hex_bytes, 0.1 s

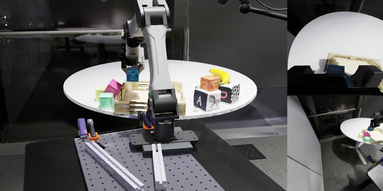R -49 378 1385, -6 67 74, 100 0 8, 47. Camera 493, 0 33 94, 100 0 0

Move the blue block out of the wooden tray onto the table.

8AF6F288583580A7CC8D8
